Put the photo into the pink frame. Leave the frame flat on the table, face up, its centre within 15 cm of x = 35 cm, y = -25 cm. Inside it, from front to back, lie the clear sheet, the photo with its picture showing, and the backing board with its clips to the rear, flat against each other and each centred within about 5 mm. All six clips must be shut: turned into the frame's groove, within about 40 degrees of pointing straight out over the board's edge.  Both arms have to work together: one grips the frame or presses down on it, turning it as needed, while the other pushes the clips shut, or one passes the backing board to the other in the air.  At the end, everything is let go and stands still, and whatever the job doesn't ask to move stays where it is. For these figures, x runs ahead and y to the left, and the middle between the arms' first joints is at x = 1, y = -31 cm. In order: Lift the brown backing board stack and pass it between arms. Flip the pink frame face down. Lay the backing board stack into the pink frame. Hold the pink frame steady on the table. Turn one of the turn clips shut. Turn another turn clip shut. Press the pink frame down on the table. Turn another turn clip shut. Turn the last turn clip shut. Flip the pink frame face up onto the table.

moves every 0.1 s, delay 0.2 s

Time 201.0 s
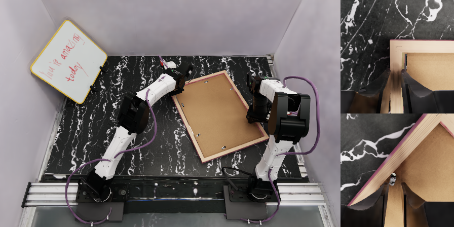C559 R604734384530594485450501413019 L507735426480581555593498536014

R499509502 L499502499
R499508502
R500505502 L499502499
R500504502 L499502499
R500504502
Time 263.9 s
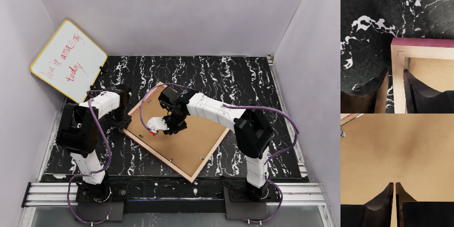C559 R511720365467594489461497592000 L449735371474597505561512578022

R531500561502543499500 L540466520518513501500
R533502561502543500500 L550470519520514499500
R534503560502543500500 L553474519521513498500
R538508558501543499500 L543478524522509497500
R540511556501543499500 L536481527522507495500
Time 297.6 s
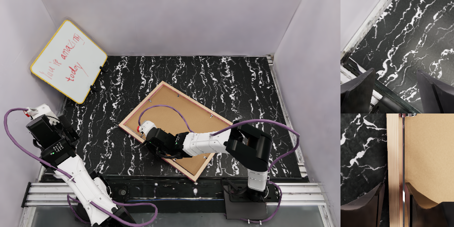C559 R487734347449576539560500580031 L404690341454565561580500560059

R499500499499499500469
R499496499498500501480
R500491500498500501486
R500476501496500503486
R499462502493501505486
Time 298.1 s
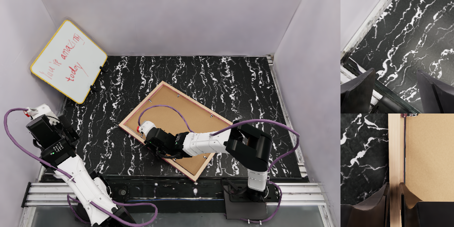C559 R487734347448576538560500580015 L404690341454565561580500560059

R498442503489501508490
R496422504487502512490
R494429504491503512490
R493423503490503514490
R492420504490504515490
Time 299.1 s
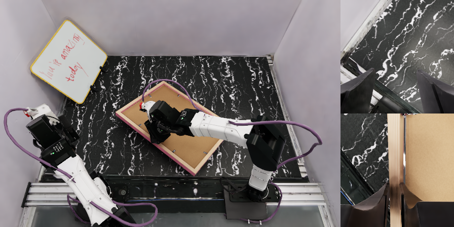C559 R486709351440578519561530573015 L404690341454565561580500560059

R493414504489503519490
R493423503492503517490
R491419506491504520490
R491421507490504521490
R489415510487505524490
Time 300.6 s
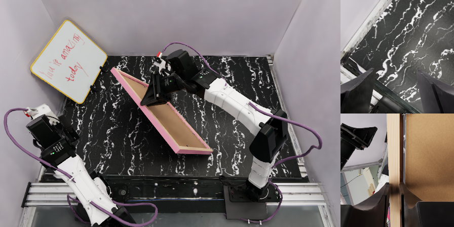C559 R479663366411545505544586527015 L404690341454565561580500560059

R489446503492501525490
R490449503493501525490
R491452501494501524490
R492453500494501524490
R493454499494500523490
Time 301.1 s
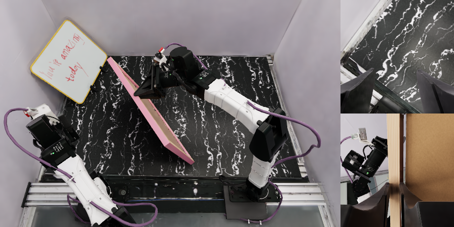C559 R475657369405529506530595513015 L404690341454565561580500560059

R494455498494500522490
R497457497496499519490
R498459497496499518490
R498460497496500518490
R499461496497500517490
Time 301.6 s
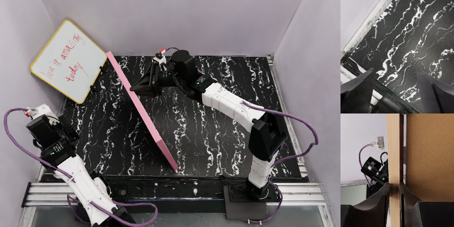C559 R472655372402516508516599504015 L404690341454565561580500560059

R500462495499500516490
R501463494500499513490
R502464494501499512490
R503464494502499511490
R503465493502499510490
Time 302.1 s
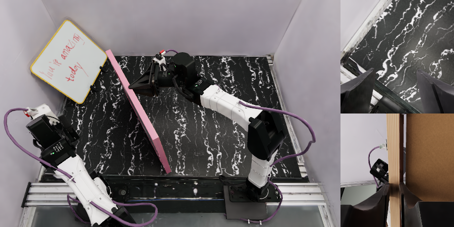C559 R471654373401509509509600498015 L404690341454565561580500560059

R503466493503499510490
R503469493505499509490
R504471494506499508490
R504474495507500507490
R504478496507500506490
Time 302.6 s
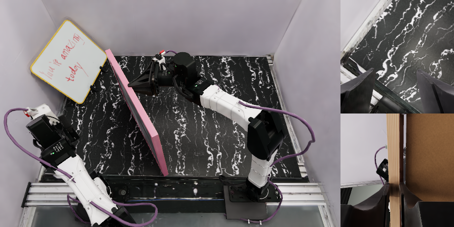C559 R471651373400506508505600494015 L404690341454565561580500560059

R504481496506501504490
R504485497505501503490
R503490498503501502490
R501496500
R499503502
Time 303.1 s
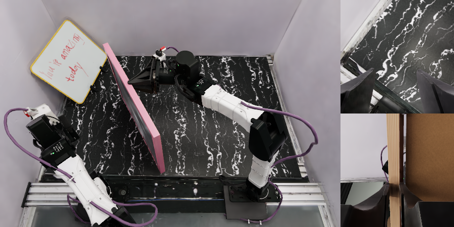C559 R472645371400500508500600499015 L404690341454565561580500560059

R498507503
R498507503
R498507503
R498507503
R498507503
R498507503
R498506503
R498506503
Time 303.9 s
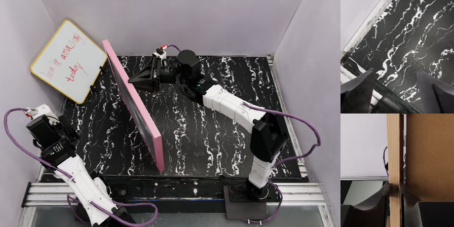C559 R472643371400499508499600501015 L404690341454565561580500560059

R499506503
R498506502
R499508503
R499510503499502499490
R500514505499504499490
R500517505499505499490
R501512505500505500490
R502504504502505502490
R502505501504503504490
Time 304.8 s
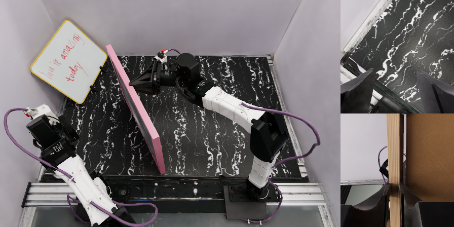C559 R472651373401504512503600496015 L404690341454565561580500560059

R501510499505502504490
R501516498504500504490
R501522498503500503490
R500517498
R499513499
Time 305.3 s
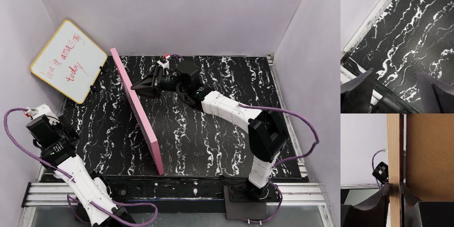C559 R473656373401501515501600500015 L404690341454564561580500560059

R498512499
R498512499
R508512503498499502490
R517511507496499504490
R526512511495499506490
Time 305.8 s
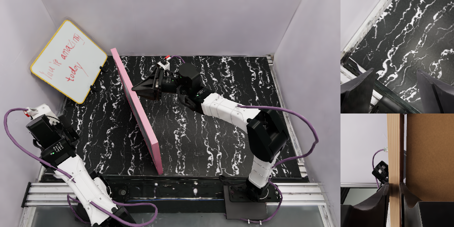C559 R473657373401498515498600501015 L404690341454564561580500560059

R530512512495498506490
R522512508496498503490
R521512507496498502490
R519513507496498502490
R520513507496498502490
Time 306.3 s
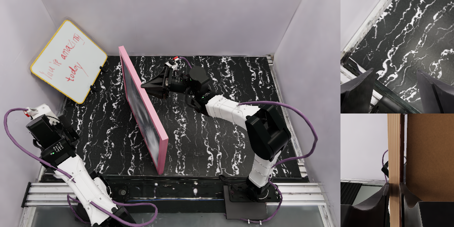C559 R481657377402489515488599497015 L404690341454564561580500560059

R515512505497498501490
R511513504497498500490
R509513503497498500490
R510513504497498501490
R510513505497498501490
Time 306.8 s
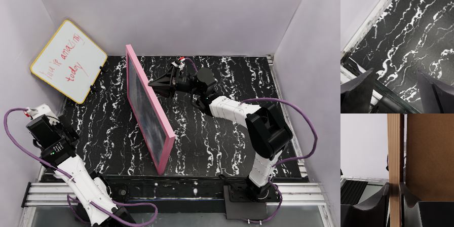C559 R487658379402485516484599495015 L404690341454564561580500560059

R510513505497498501490
R509513504497497500490
R508513504497498500490
R505513502497498499490
R503512501497498499490
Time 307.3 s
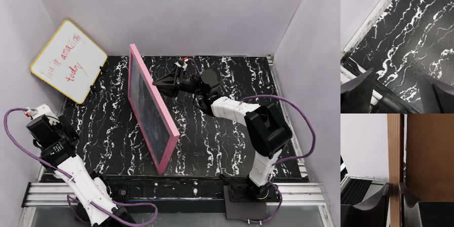C559 R491658380403482516481598493015 L404690341454564561580500560059

R501512501498498498490
R500512501498498498490
R500512501498498498490
R500511501498498498490
R500511501498498498490
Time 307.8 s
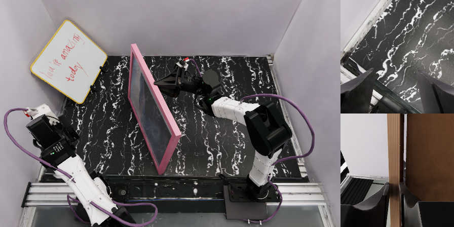C559 R491659381403481516480598493015 L404690341454564561580500560059

R499510501498499498490
R499510501498499497490
R499510501498499497490
R499510500498499497490
R498509500498500497490
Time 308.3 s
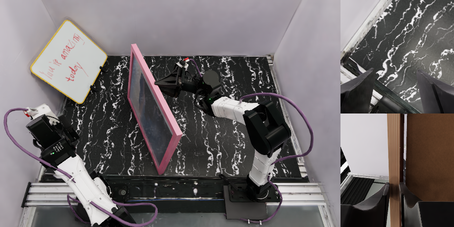C559 R492659381403480515479597492015 L404690341454564561580500560059

R498509500498500497490
R498509500498500497490
R498509500498500497490
R499509500498500498490
R499509501
R499509501
R499508501
R499508501
R499508501
R499508501
R499508501
R500508502
R500508502499500498522
R499508502498500498522
R516513509499501496520
R533523519497501492500
R546532525496502490500
R552539527496502489500
R548543524495502490500
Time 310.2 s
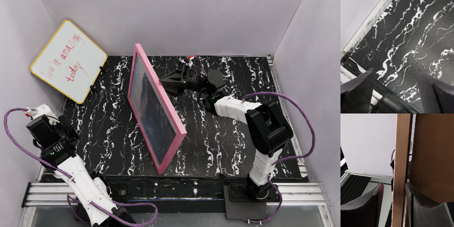C559 R501660385403481517481598500034 L404690341454564561580500560059

R544532519500501494500
R539530514502500496500
R537524512506499497500
R536520513509499498500
R535517515512499498500
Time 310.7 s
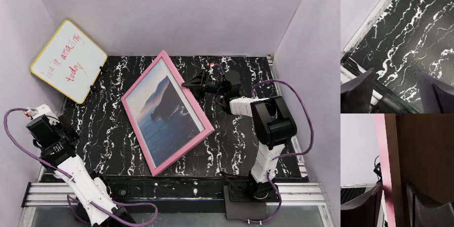C559 R520685394403499523497599488036 L404690341454564561580500560059

R534520516514499498500
R533522516515499497500
R530523517516499495500
R527523518516500492500
R521517518516500491500
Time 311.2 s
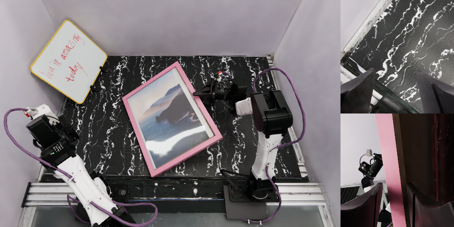C559 R533705398403506522504599491036 L404690341454564561580500560059

R516510519516499491500
R512506521517499490500
R511505522516499490500
R511507522516500488500
R511509523515501486500
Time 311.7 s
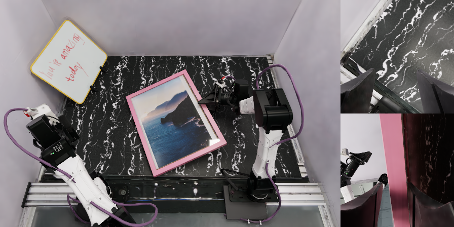C559 R539720398404518520518598500036 L404690341454564561580500560059

R511511524516502483500
R511512525517503481500
R510511526517503479500
R508510527517503479500
R506507528518503478500
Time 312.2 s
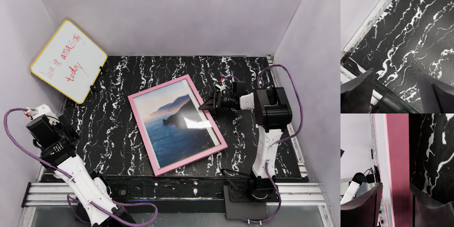C559 R542730397408532520535593510036 L404690341454564561580500560059

R505506529519503477500
R511505532519505473505
R517504535520507470505
R522503538519509468509
R529504541520510467507
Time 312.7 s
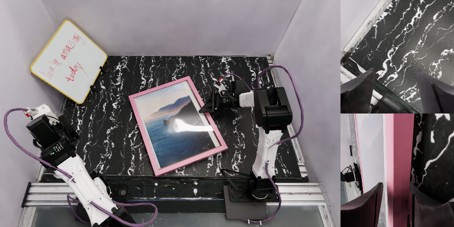C559 R542733397412544519548585523038 L404690341454564561580500560059

R533504543520511465510
R538505545521512464507
R537483544518512469506
R536461542516513474500
R525458539513512478500
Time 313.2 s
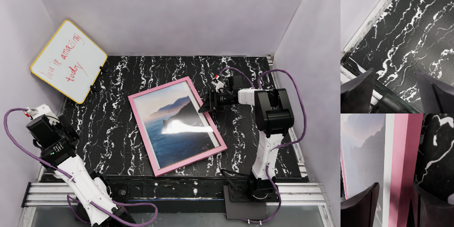C559 R544732398422559523563570534047 L404690341454564561580500560059

R510456532512510485500
R482453527513508488493
R461451524514507489493
R435447521516506488491
R421441520518507488500
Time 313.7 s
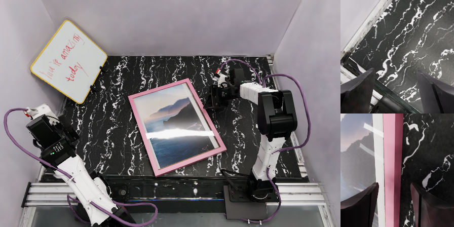C559 R547730401439574528578551535043 L404690341454564561580500560059

R416443516519510490493
R415447511519513491500
R420455504518515492493
R422462500517517493500
R423472494517518495500
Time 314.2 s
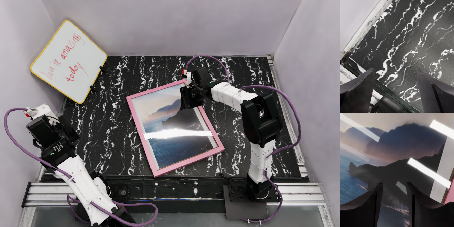C559 R515723395452581532582530548035 L404690341454564561580500560059

R425482488516518495500
R430491481516518496500
R432492479518518497500
R440494482518518500500
R446494485518517501500
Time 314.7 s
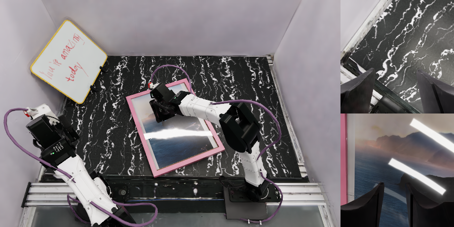C559 R488728379466585541585509552032 L404690341454564561580500560059

R459489497515517504500
R468483506514516507500
R478481513511515509500
R482482514509514510500
R482482514508513510500
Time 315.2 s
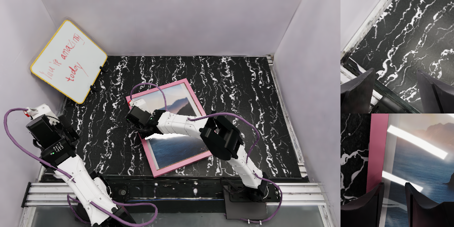C559 R477733370476583551587495549032 L404690341454564561580500560059

R482482514507512511500
R482482514507511511500
R482482514507511511500
R483482513506510510500
R484483510505508510500
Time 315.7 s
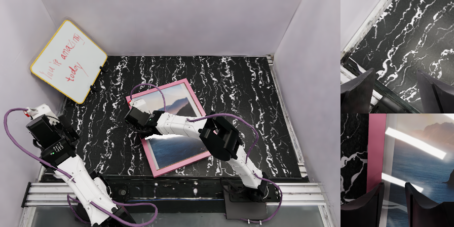C559 R477733371478581553589494546032 L404690341454564561580500560059

R486484506504505509500
R487485503502503508500
R489486501502501507500
R491488500501500505500
R494491499500499503500
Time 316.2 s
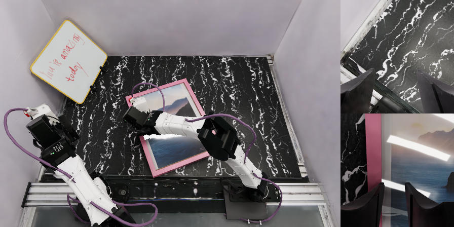C559 R475731374478578559592497539031 L404690341454564561580500560059

R502494499
R506497500
R507499500
R507500500
R507499500
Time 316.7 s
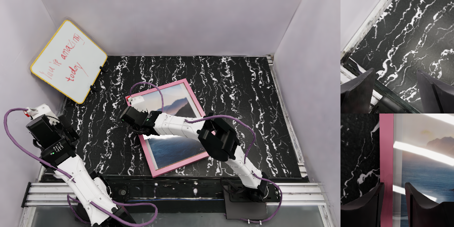C559 R471729374474576560592501539031 L404690341454564561580500560059

R506499499
R504498499
R502498500
R502499500
R501500501
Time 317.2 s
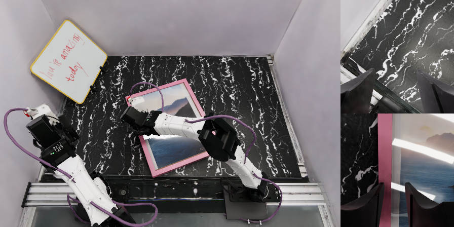C559 R472729373475577558592501539031 L404690341454564561580500560059

R501502500
R501502500
R501502500
R501502500
R501502500
R501502500
R501502500
hold
R501495501501500501506 L500498506499503500495
R502487501501499503506 L501496512499506499495
R505467503503498506510 L504489530497515499491
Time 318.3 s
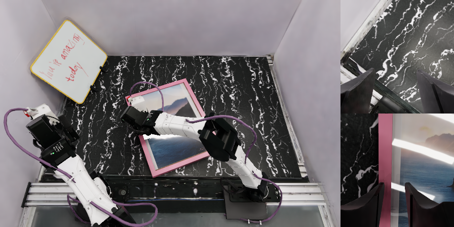C559 R472728373474577558592500540032 L404689341454564561580500560059

R508447504505497510506 L507484545496523498494
R515427507508495513510 L513481564496533498490
R520417509510492516507 L517481575496538498494
R533421507511488514510 L525485581497541499491
R542430505512485512506 L531488584498543499494
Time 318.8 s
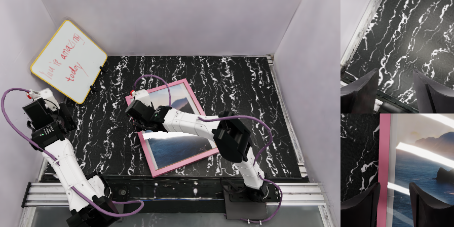C559 R477713373467572561590505543045 L405685355469569565590500543047

R553453500513482507510 L537495581499542499490
R557469497514479504507 L542498579501541498494
R552491494513478500505 L548506576501540498500
R545504495513477498500 L553513572500539497500
R526511496510480498500 L559518567501538497500
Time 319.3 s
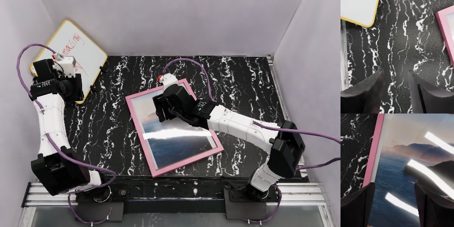C559 R503688373449558563581508558059 L416683391508574567600498491035

R514515497508484498500 L562522563501537496500
R498509500505488499500 L566527555501536496500
R492505501504492501500 L569529551501535495500
R491501503503495502500 L572534544502534495500
R492501504502497502500 L575536539501533494500
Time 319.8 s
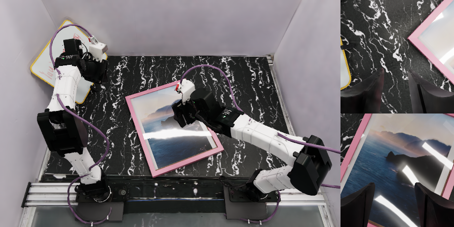C559 R513692370441555559571500571059 L437694416536575556587495451035

R493503503 L577540531501532494500
R494503503 L578541526501531493500
R495503503 L579545517501530493500
R496505502 L579546512501530492500
R498506502 L573544507501528492500
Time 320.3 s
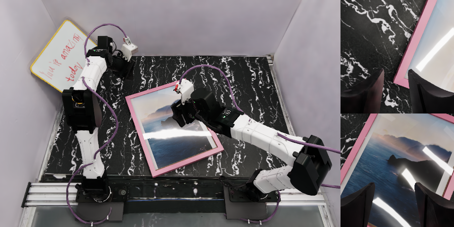C559 R512691371439552559569500572059 L464710431556573539564492424035

R499506501 L568540503501526492500
R500505500 L552529498500520493500
R501502500 L539519495500515494500
L524507494500510495500
L515501494499507496500
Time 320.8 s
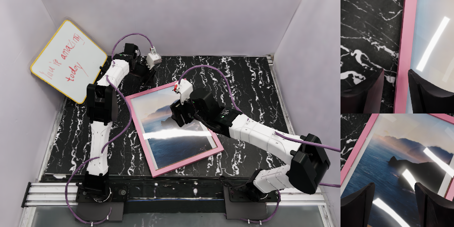C559 R511692371438553559569500572059 L485726435567570524543490410035

L511499494499506496500
L510502492498505496500
L510506489496505496500
L509507488496505497500
L508507489496504497500
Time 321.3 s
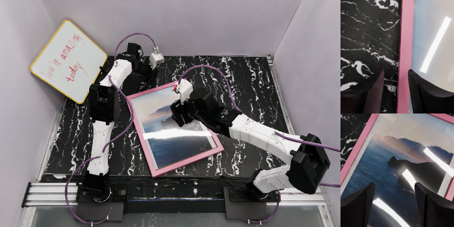C559 R511692371438553559569500572059 L487725436569568525540492409035

L506508490496503498500
L504507491496502499500
L502506493496501500500
L500505496
L499502498
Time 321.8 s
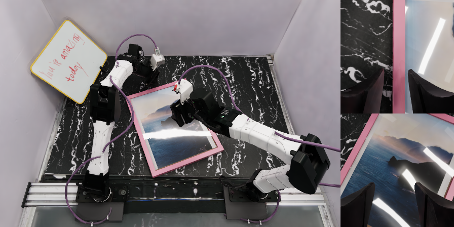C559 R511692371439553559569500572059 L489726434572566520536489407035

hold
L499496502
L499496503
L499495503
L499495503
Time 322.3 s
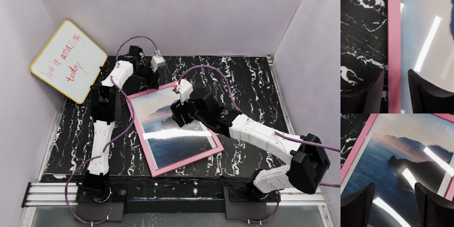C559 R512692371439553558569500572059 L489728433572567518536486408035

L499495503
L499496503
L499496503
L499497502
L499498502
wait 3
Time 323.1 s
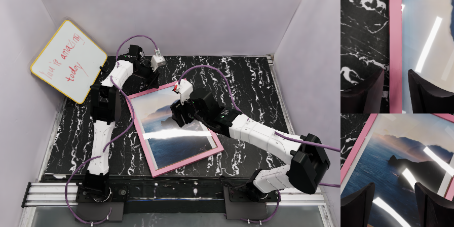C559 R512692371439553558569500572059 L489727433572567519536487408035

hold
L498493500502499500504
L497486500503499500500
L491466499505496500509
L485446497508494500506
L473423491511489501510
L465406488513485501506
L451410480511478502510
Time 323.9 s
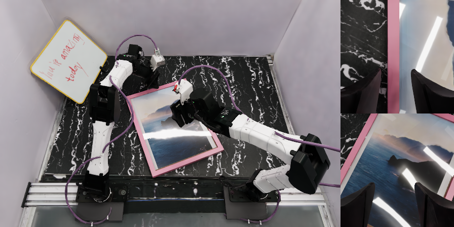C559 R512692371439553558569500572059 L488720431571567521538489408044

L442421475508473502506
L436452464500469503510
L434473460495466504506
L439496461491467504500
L444509464490468504500
